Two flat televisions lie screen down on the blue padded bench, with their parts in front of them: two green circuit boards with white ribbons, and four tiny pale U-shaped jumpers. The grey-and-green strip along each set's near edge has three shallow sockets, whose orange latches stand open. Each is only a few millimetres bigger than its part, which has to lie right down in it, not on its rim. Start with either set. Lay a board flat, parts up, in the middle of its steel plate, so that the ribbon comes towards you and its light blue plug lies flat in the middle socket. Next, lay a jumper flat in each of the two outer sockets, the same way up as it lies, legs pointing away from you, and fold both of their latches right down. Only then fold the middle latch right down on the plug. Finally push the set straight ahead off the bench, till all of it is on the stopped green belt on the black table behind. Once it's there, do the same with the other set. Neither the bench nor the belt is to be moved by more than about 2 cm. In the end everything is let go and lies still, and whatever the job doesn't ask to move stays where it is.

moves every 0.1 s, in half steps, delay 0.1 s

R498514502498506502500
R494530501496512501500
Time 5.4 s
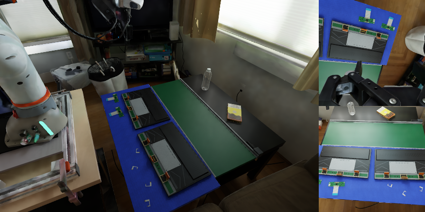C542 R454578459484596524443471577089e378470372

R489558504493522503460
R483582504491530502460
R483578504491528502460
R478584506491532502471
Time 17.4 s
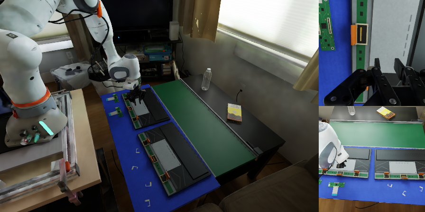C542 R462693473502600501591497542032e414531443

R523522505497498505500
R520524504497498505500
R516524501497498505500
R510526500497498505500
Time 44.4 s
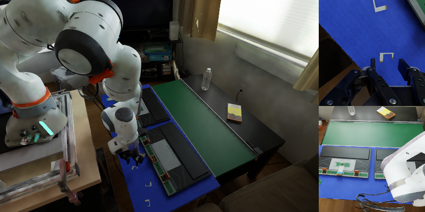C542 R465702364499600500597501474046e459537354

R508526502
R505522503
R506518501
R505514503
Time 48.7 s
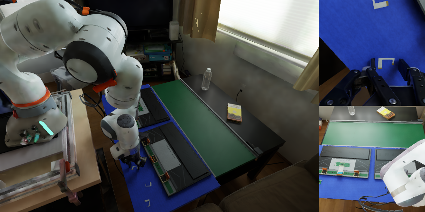C542 R466710363500600500597500477046e461544356

R500504498e502500509
R500504500
R499504504
R501504506
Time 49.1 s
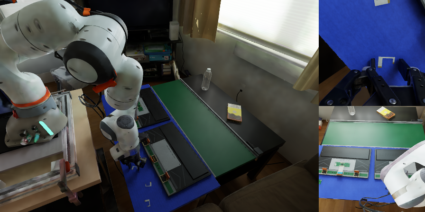C542 R466711362500600500598500479046e461545356

R501504506
R501506504
R501506504
R501506504
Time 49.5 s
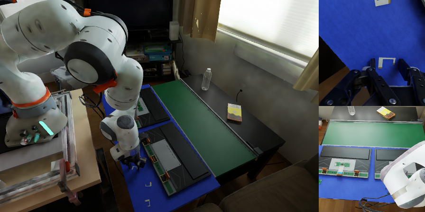C542 R466711362500600500598500479046e461545357

R501506504
R501508504
R501508504
R501508504
R501508504
R501508504
R501508504
R501508504
R501508506
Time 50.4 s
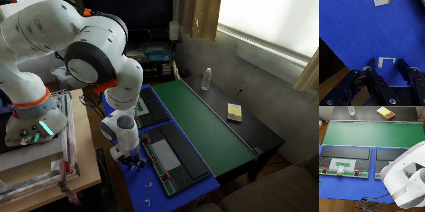C542 R466711362500600500598500478046e461545357

R501508506
R501500504502504500494
R501490506502504500494
R503492505502504500490
R507492504500502500494
R505492503500502500489
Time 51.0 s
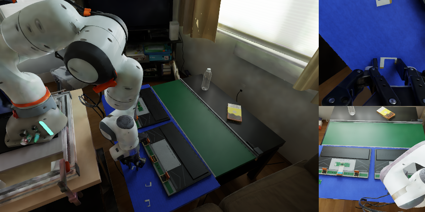C542 R466711362500600500598500478037e461545357

R505492503500502500494
R505492503500504500467
R503486503500504500472
R503488503500504500473
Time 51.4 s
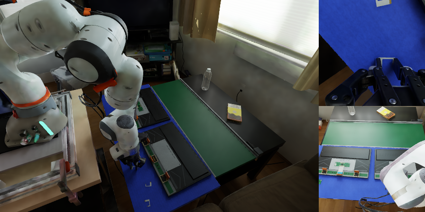C542 R466711362500600500598500478028e461545357

R502488502502504500473
R501488504
R501488504e499484506
R501488504
R501488504
R501488504
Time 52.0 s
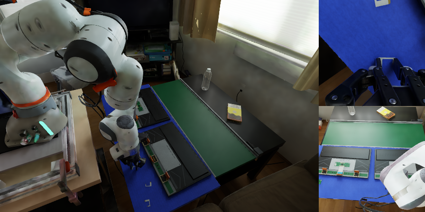C542 R466711362500600500598500478028e461545357

R501488504
R501488504
R501488504
R501488504
R501488504
R501488504
R501488504
R501488504
R501472504
R501456504
R501434504500494500490
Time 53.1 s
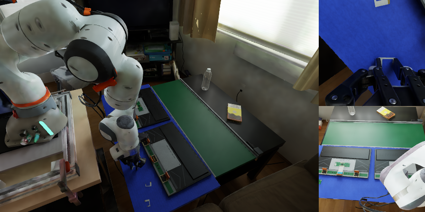C542 R466710362500600500597500478028e461544357

R497416505500486502490
R491404523500472502490
R486402538500458502490
R479414557502448502490
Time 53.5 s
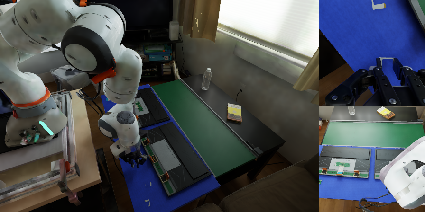C542 R468705363501600500598499482028e460539359

R475430570499444504490
R473448578499442504490
R474462580499442504490
R478470581500442502490
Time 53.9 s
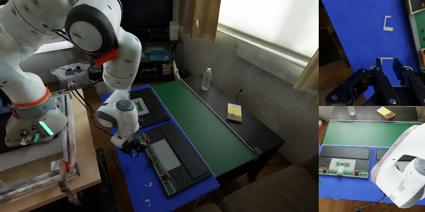C542 R466697375501600501599499512028e460531369

R479474577500442502490
R482474574498442502490
R484474572498442500490
R486474575498442500490
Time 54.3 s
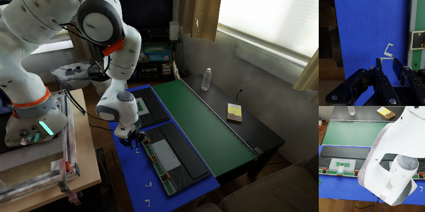C542 R464697388500600501592500539028e459530382

R485474577500442500490
R486474575500440502490
R488476575498440502490
R492476576498442502490
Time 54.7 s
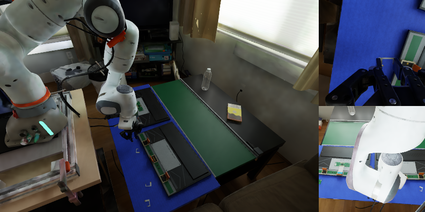C542 R462696400500600501577499564028e456529394

R495478579498442500490
R495480581500442500490
R495480579500442500490
R496482577500442500490
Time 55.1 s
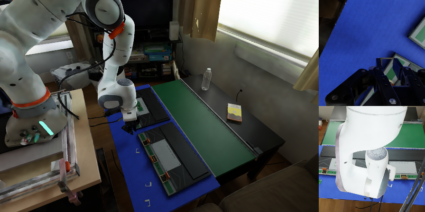C542 R460696413500600501555500583028e451528406

R498482577500442500490
R497482579498442500490
R497482579498442500490
R495482579498444500490
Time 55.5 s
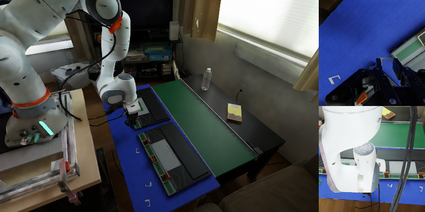C542 R459696424500600501533499595028e447528414

R496482577500446500490
R495484571500448500490
R498486565500452500490
R499490559498454500490
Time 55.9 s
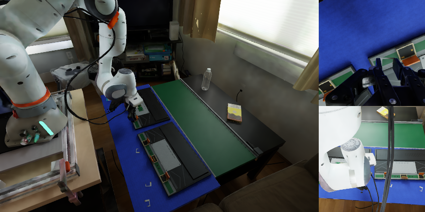C542 R458696437500600501503499600028e440527422

R498494555498458500490
R498502549498462500490
R497510542500464500490
R500520531500468500490
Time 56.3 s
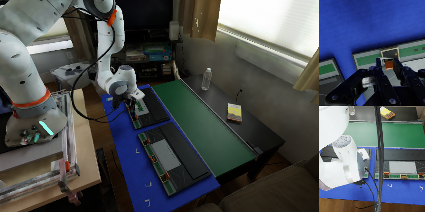C542 R457696446500600500482500598028e437528426

R502530521500470500490
R504532511500474500490
R503532505500478500490
R503522503500484500490
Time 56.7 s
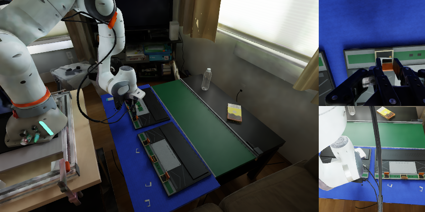C542 R457699449500600500469500595028e436531428

R503518505500488500490
R503516507500492500490
R501514506500494500490
R501510504
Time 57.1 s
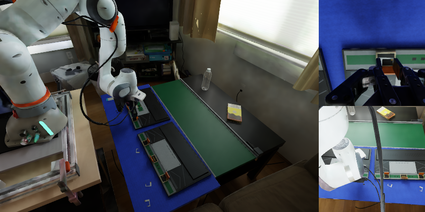C542 R457702449500600500465500594028e437534429

R499506504
R499504504
hold
R499502504
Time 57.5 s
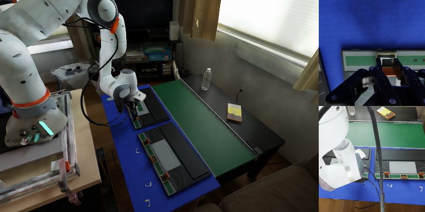C542 R457704449499600500464500593028e437535429

hold
R500502502
hold
R500502502
hold
R501502504
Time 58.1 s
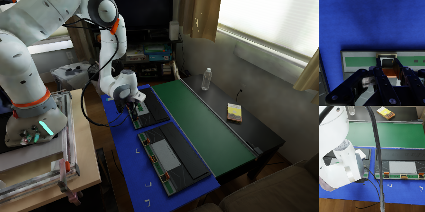C542 R457705449499600499464500593028e437536429

hold
R499502504
hold
R500502502
hold
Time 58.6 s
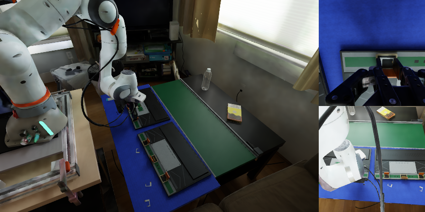C542 R457705449499600499464500593028e437537429

hold
hold
R499498504
hold
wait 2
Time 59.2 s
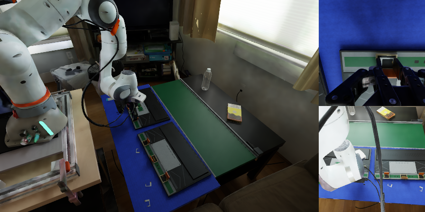C542 R457705449499600499463500593028e437537429

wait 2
R500500502
R500502502
hold
R502504502
R502504502
R500504502
R500504500
R498504500
R500504500
hold
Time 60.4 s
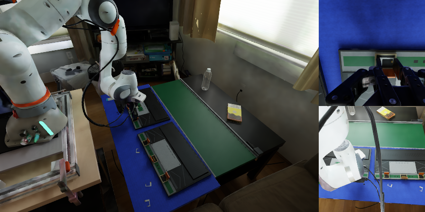C542 R457705450500600500463500593028e437537429

hold
hold
hold
hold
R500500500502500498515
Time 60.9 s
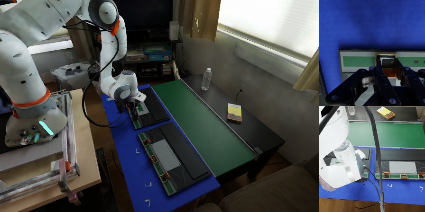C542 R457706450500600500463500593028e437537429

R498500500502500498515
R498500500502500498515
R500498500502500498507
hold
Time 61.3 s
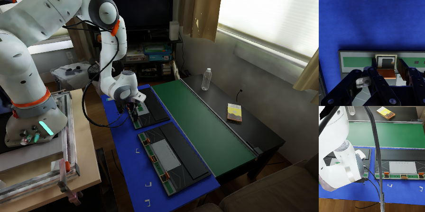C542 R457706450500600500463500593043e437538429

hold
hold
hold
R497498497
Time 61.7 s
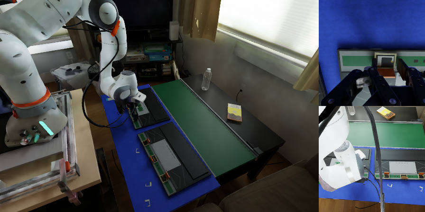C542 R457706450500600500463500593042e437538429

R497498497
hold
hold
hold
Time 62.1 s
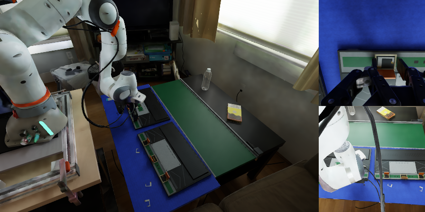C542 R457706450500600501463500593042e437538429

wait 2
R500482500
R500466500
R502440492500502502500
R504420482498504502500
R506424452498508502500
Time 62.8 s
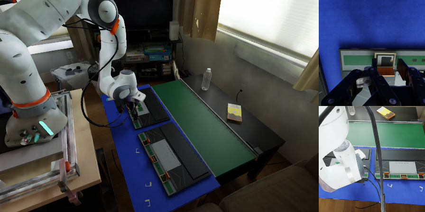C542 R457704450501600501463499593042e437536429

R508438424498512502500
R508454406497512503500
R512470398500512502500
R514480397500512502500
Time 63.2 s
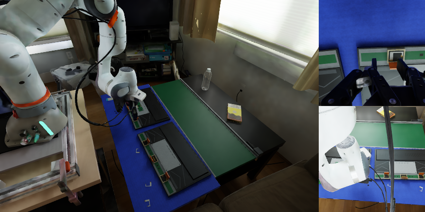C542 R459696440500600500468500595042e439528424

R516484399500512500500
R517486401500512500500
R516486405500512500500
R518488406500512500500
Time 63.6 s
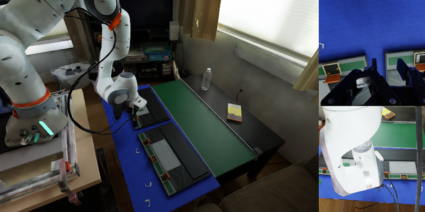C542 R461695425500600500475500597042e446527415

R518488406500512500500
R521490404500512500500
R520490408500512500500
R520494408500512500500
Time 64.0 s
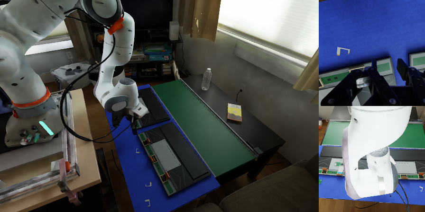C542 R463695410500600501482499598042e451527406

R520500408500512500500
R518502426500508500500
R516518436500508500500
R513532448498508498500
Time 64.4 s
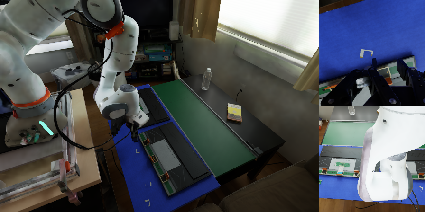C542 R465695397499600501488499599042e455527396

R510536461
R511546476498504498500e517548485
R515550487e517552489
R518550492500504498500
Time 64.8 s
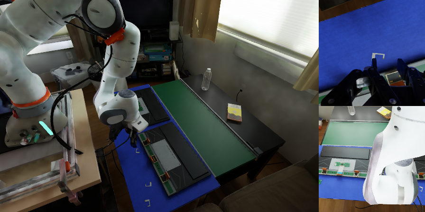C542 R465698391499600500491500600042e457530392

R517542498
R516540499
R516536501
R516534503498504498500
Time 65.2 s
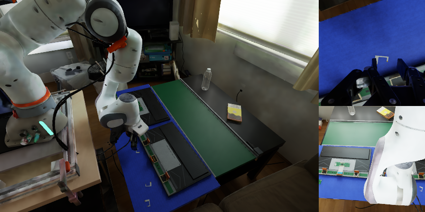C542 R465702390499600501492499600042e459535391

R514530503
R514524503
R514520503
R514518503
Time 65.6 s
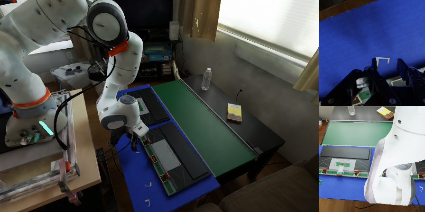C542 R465704390499600501493499600042e459537391

R514516503
R512516503
R512516503
R509516504
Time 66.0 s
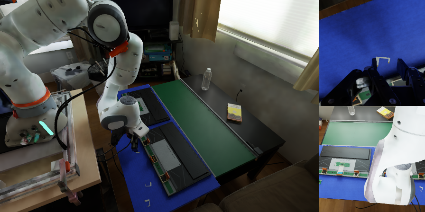C542 R466705390500600500493500600042e459538391

R508514502
R508512502
R508512502
R508512502
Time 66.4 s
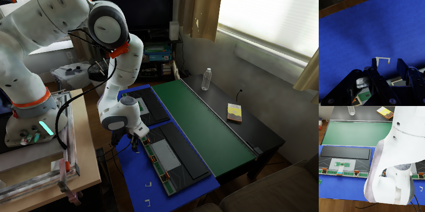C542 R466706390500600500493500600042e459539391

R506512501
R504510501
R502508500
R502504500
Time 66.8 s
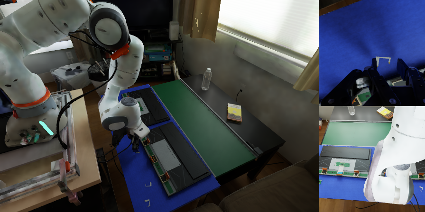C542 R467707391500600500493500600042e459540391

hold
hold
hold
R502502498500502500500
R502504498500504500500
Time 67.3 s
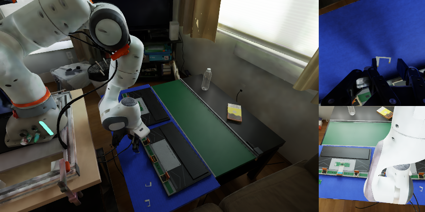C542 R467708391500600500493500600042e460541391

R503504497500506500500
R501506496500508500500
R501506496502508502500
R501506496502508502500
